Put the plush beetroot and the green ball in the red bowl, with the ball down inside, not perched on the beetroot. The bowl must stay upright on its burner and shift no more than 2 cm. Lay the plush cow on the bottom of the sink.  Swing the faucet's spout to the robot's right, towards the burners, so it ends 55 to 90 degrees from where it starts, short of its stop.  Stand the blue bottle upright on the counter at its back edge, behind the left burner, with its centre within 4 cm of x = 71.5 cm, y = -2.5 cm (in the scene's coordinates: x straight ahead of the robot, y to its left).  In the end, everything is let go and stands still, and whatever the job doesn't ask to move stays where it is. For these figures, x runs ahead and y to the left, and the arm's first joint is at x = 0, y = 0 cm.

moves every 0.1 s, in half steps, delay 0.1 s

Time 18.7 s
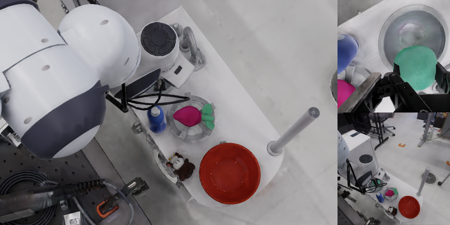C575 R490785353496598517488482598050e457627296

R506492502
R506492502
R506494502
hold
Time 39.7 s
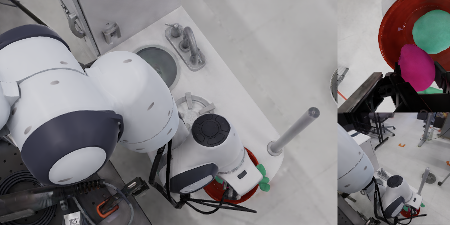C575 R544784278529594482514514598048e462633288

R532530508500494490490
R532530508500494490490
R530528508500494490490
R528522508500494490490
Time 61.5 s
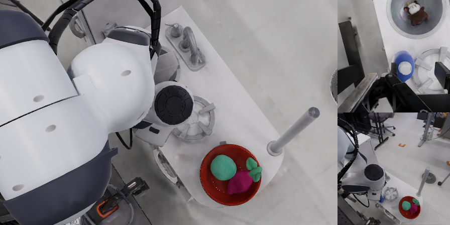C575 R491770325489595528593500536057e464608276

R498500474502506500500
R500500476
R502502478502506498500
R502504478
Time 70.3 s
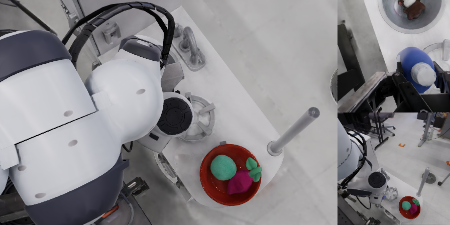C575 R496779326491595530596500529042e466618277

R566480524
R568488528
R570498526
R582506526
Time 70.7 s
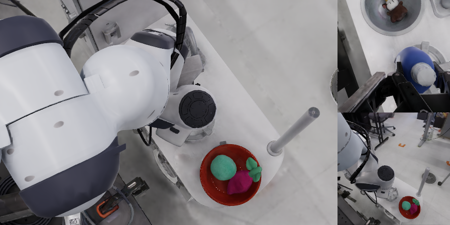C575 R507776330491595530596499529042e464617281

R568512520
R572522522
R574532524498502502490
R586538526
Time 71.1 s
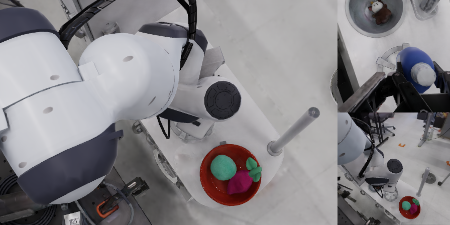C575 R516774333491595531596500529042e463619284

R570538522
R574544522
R578550524
R584552524
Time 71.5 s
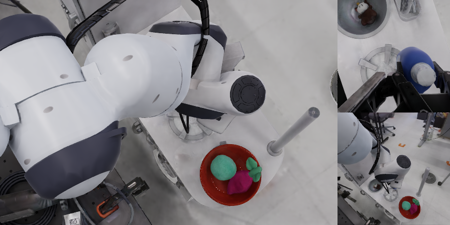C575 R528775337490595531596501529042e463627285

R574550520
R560560516
R546566512
R536568508
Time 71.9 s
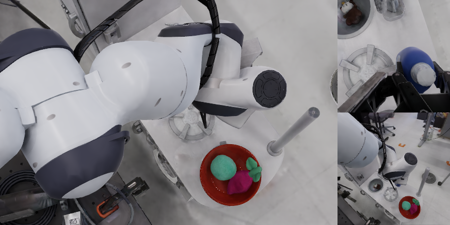C575 R537778340490594531596501529042e463638286

R530566504
R526560502
R524552500
R522546500
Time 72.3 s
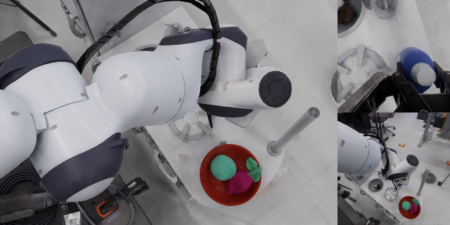C575 R540783341490594531596501530042e462648285

R520542498
R518542498
R516540496
R512536494
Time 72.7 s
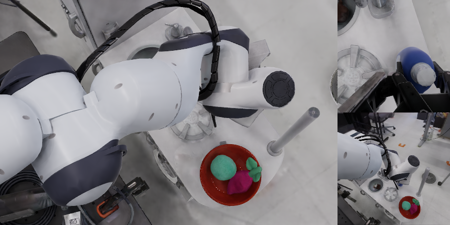C575 R542786342489594531595501530042e461654284

R510532492
R506528490
R504524488
R502522488
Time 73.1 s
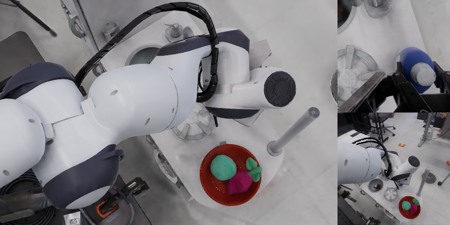C575 R543787343490594531595500530042e459659283

R502522486
R500520488
R500514492
R502508496
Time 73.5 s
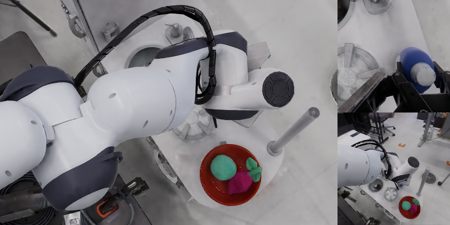C575 R543790341490595530596501529042e458662283

hold
R504496500
R502496500
hold
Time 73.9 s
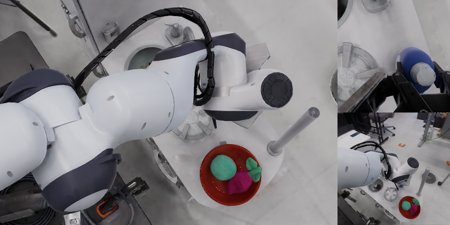C575 R543790342491595530596500528042e458663283

hold
hold
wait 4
R498498500502500500540
R498498500502500500540
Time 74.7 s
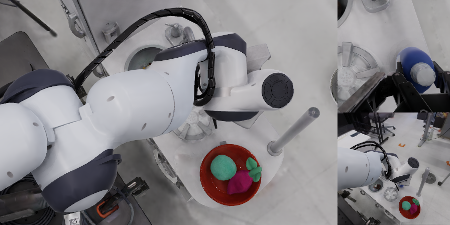C575 R543790341491595530596500528042e458663282

R498498500502500500540
R498498500502500500538
R496498502502500500528
R498498502502500500519
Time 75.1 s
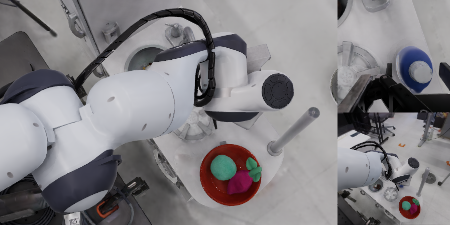C575 R543790341491595530596501528078e458663282

R500496502502498500510
R502496502
hold
hold
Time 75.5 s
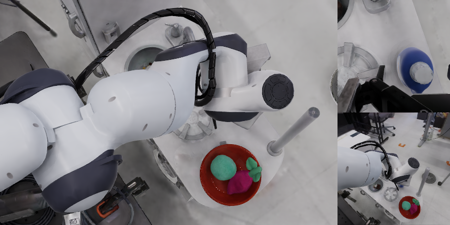C575 R543790341490595530596501528087e458662282

hold
hold
hold
hold
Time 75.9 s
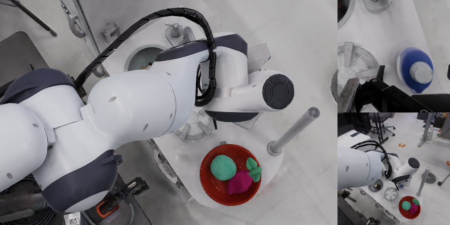C575 R543790341490595530596501529087e459661283

R496454498
R492408494
R472370484e538284520
R448342470
R418390458494500512500
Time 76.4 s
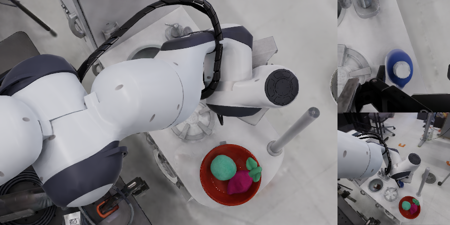C575 R554770346501594535595488528087e462647284

R368480434488500524500
R344566420484500530500
R386578436488500520500
R426500452494500508500
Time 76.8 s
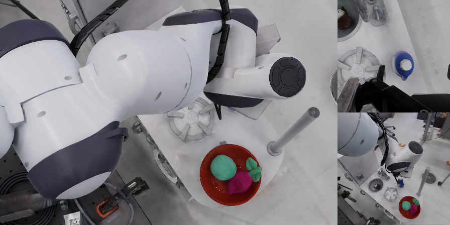C575 R539767339491595531596499529087e463626285

R440430458
R460416470
R474426480
R488454488
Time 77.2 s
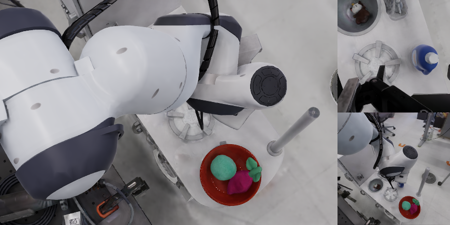C575 R533763335491595530596500529087e463619284

R498480494
R504496498
R510502500
R512502504
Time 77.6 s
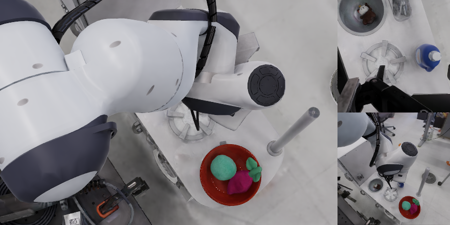C575 R530758333490595529596501529087e462613284

R512500504
R510500506
R510500506
R508502506
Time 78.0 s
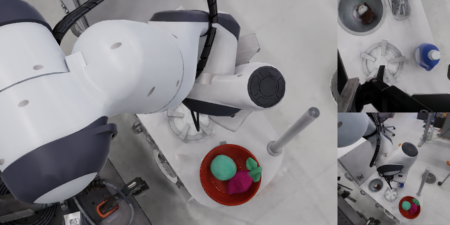C575 R531758333491595530596501529087e462613283

R508502506
R504504504
R502506502
R500508500
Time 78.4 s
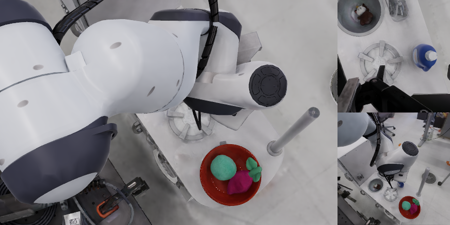C575 R532758334491595530596500529087e462613283

R500508500
R500506500
hold
hold
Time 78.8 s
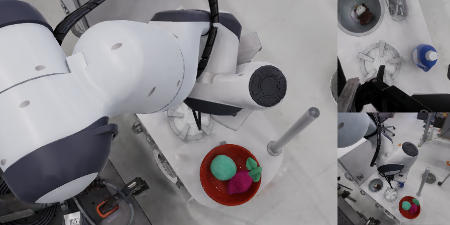C575 R532759334491595530596500529087e462613283

hold
hold
hold
hold
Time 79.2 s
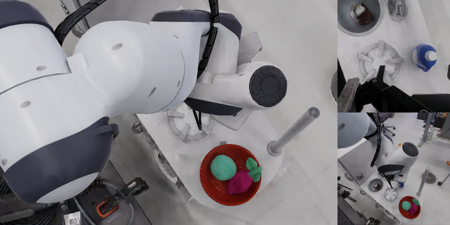C575 R532759334491595530596500529087e462614283

hold
hold
hold
hold
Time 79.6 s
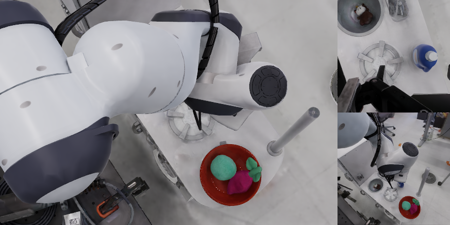C575 R532759334491595530596500529087e462614283

hold
hold
hold
hold
